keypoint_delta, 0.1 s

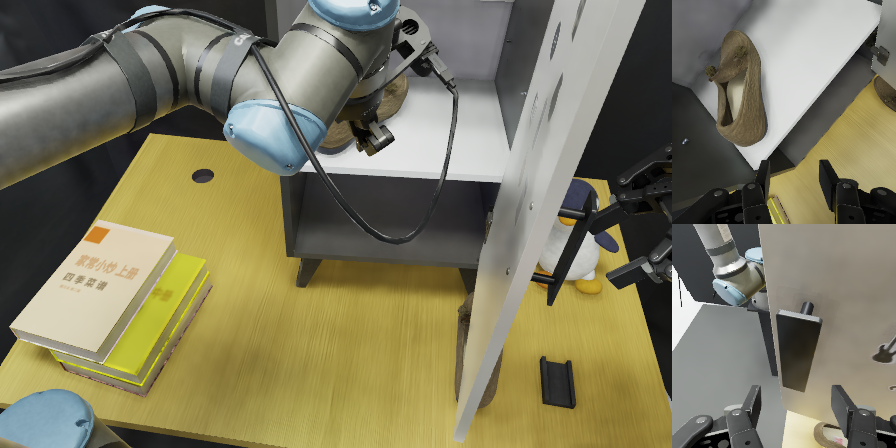R 261 402 354, -71 71 -1, -1 0 100, 64. L 27 455 616, 6 85 52, 58 40 -71, 46. Camera 926, 1 72 69, 100 -1 0

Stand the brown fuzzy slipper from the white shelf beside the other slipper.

R500500500500500505500500496 L499504578490499501495516477
